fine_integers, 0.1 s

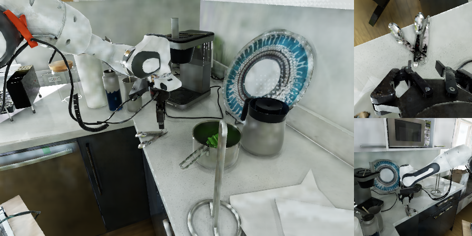R 651 -15 58, -1 0 -100, 74 67 -1, 61. Camera 143 -567 531, 63 58 -52, 67 -75 -2
65116,-1492,5838,-12783,-28640,106,6094

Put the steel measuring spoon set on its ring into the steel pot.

65493,-1321,5811,-12903,-28594,3,6132
